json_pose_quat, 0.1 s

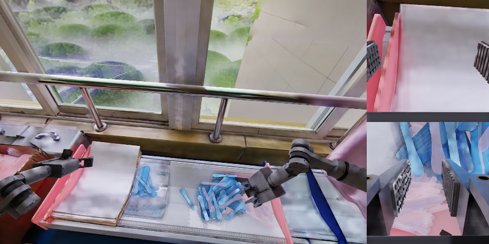R 380 -266 84, 14 14 -98, 91 38 19, 29. L 481 439 161, 72 0 -69, 0 -100 -1, 81. Base. Camera 58 4 808, 72 1 -69, 4 -100 3
{"right": {"position": [0.380, -0.266, 0.084], "rotation": [0.021, 0.548, 0.830, 0.100], "gripper": 0.029}, "left": {"position": [0.481, 0.439, 0.161], "rotation": [0.003, -0.920, 0.003, -0.392], "gripper": 0.081}, "base": [0.000, 0.000, 0.000]}

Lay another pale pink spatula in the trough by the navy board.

{"right": {"position": [0.377, -0.256, 0.085], "rotation": [0.025, 0.537, 0.836, 0.107], "gripper": 0.030}}
